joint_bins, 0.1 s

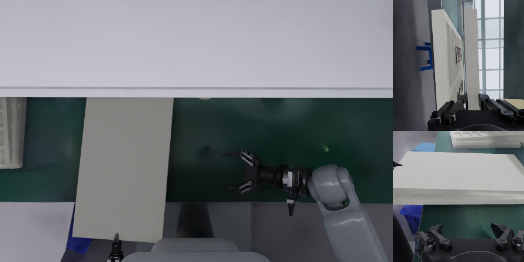R joints 85 -48 -147 119 4 -6 -67, 223 -85 112, 6 82 -57, 100 -7 1, 85. L joints 125 -74 -20 -74 -103 -7 80, 17 239 60, 100 -6 -4, 4 0 100, 19. Camera 293 6 1058, 5 -1 -100, 0 -100 1

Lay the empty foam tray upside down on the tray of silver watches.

128 128 128 128 128 128 128 243 127 128 128 130 128 128 128 0
